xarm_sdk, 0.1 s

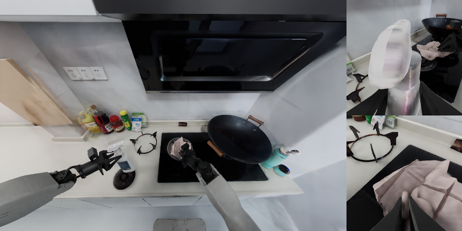R 474 9 131, 71 50 -49, 58 -81 1, 9. L 409 363 243, 63 -76 -17, -77 -63 -1, 42. Base. Camera 155 62 756, 74 0 -67, 0 -100 0
right.set_servo_cartesian([474.3, 9.1, 131.1, 179.4, -60.4, 36.1])
right.set_gripper_position(89)
left.set_servo_cartesian([409.2, 362.7, 243.1, -178.2, -80.1, -52.4])
left.set_gripper_position(393)
base.move(0.0, 0.0, 0.0)

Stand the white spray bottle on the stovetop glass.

right.set_servo_cartesian([500.5, 4.7, 116.4, 180.5, -59.1, 31.1])
right.set_gripper_position(0)
left.set_servo_cartesian([408.4, 309.9, 240.3, -178.9, -80.0, -50.8])
left.set_gripper_position(0)
